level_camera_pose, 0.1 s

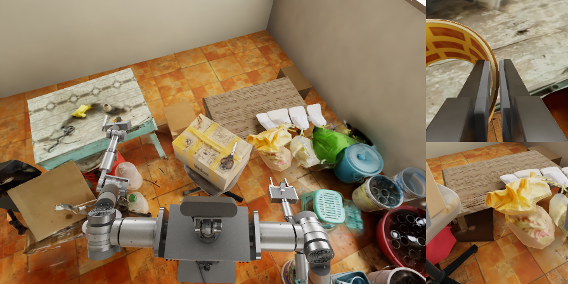R 420 1288 442, 2 40 91, 100 4 -4, 80. L -620 1338 884, -10 68 73, 99 -1 14, 5. Camera 1440, 2 88 48, 100 -2 0
R605822360502540591600504496080 L345835471490568573599499514005

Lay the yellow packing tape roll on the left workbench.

L309839462474567570594501535000
